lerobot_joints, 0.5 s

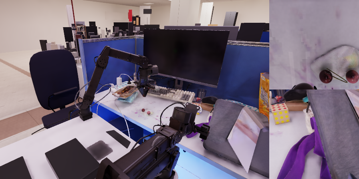R joints 1 5 4 -11 1 1, 244 -293 138, 96 3 -27, 3 -100 0, 88. L joints -27 113 98 -69 -5 -32, 349 118 105, 7 -1 -100, 3 -100 1, 17. Camera -362 -522 554, 64 66 -39, 72 -70 0
{"right_j1.pos": 1.3, "right_j2.pos": 5.0, "right_j3.pos": 3.6, "right_j4.pos": -11.5, "right_j5.pos": 1.5, "right_j6.pos": 1.0, "right_grip.pos": 100, "left_j1.pos": -27.1, "left_j2.pos": 112.8, "left_j3.pos": 97.8, "left_j4.pos": -69.1, "left_j5.pos": -5.0, "left_j6.pos": -31.9, "left_grip.pos": 19}

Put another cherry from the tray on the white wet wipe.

{"right_j1.pos": 1.3, "right_j2.pos": 5.0, "right_j3.pos": 3.6, "right_j4.pos": -11.5, "right_j5.pos": 1.5, "right_j6.pos": 1.0, "right_grip.pos": 100, "left_j1.pos": -32.6, "left_j2.pos": 118.5, "left_j3.pos": 95.4, "left_j4.pos": -63.8, "left_j5.pos": -5.6, "left_j6.pos": -44.6, "left_grip.pos": 17}
